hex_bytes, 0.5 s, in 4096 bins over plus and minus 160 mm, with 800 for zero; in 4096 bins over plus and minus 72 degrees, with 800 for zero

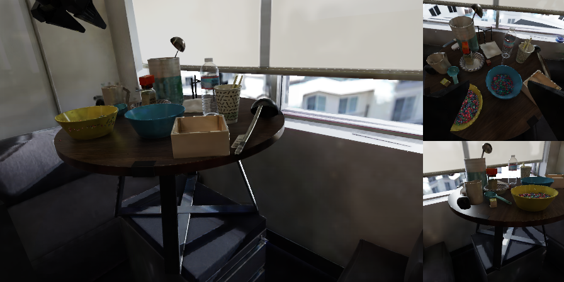R -284 -44 648, 46 64 62, 82 -3 -57, 86. Camera 253, -2 38 93, 100 5 0

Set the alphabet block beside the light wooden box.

72A531A347C576B852140
